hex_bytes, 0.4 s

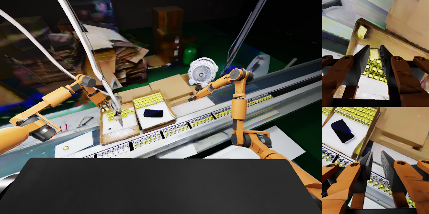R 219 582 529, -38 87 32, 65 0 76, 18. L -454 731 556, 4 99 9, 72 -9 68, 22. Base. Camera 921, 0 79 61, 100 -1 0

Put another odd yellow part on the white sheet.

800800800800800800BE479057B5EA7F17B5A63C21800800800
